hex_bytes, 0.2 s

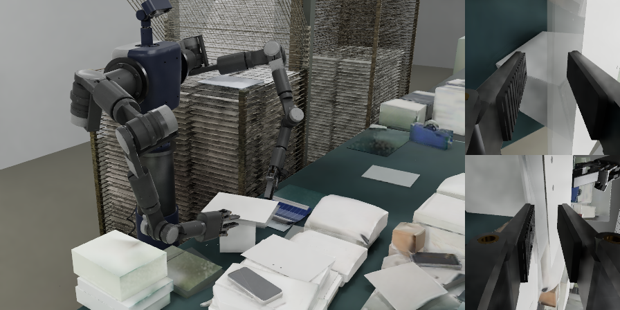R 7 796 1533, 55 28 79, 16 -96 23, 18. L 136 806 1746, -26 66 -70, -23 -75 -62, 31. Camera 951, 0 34 94, 100 0 0

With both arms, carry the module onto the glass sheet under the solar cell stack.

82F7CA7FE8098477DFBE48008008008008008008F5
